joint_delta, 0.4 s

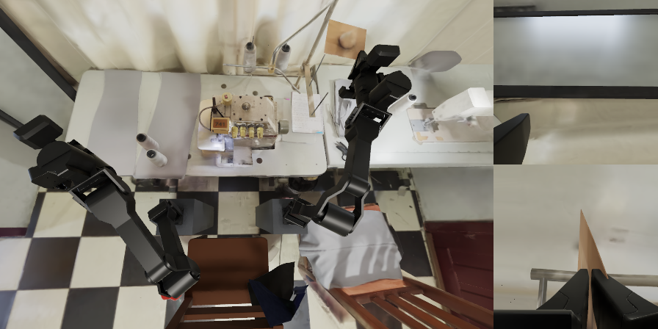R joints -26 84 67 17 -24 90, 455 -373 358, 100 -4 1, 1 0 -100, 1. L joints 37 40 49 -16 -19 -82, 187 443 351, 54 83 -11, 21 -1 98, 71. Camera -3 -11 812, 26 -5 -96, 0 -100 5

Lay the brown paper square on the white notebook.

R489529463536574504499 L500500500500500500499
